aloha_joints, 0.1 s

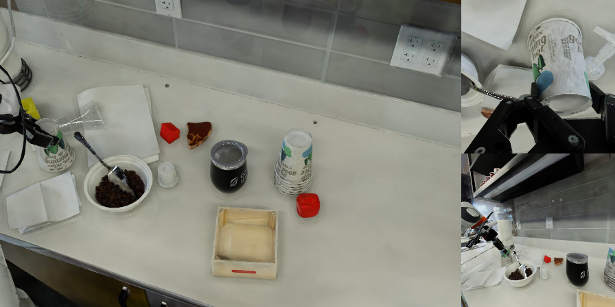R joints -30 -29 79 -157 -5 165 71, 379 274 100, 52 -14 -84, 27 96 1, 64. Camera -89 -502 999, 54 32 -78, 50 -86 0
[-0.522, -0.502, 1.383, -2.738, -0.095, 2.879, 1.248, 0.72]

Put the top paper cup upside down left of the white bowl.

[-0.520, -0.511, 1.385, -2.741, -0.095, 2.880, 1.250, 1.00]
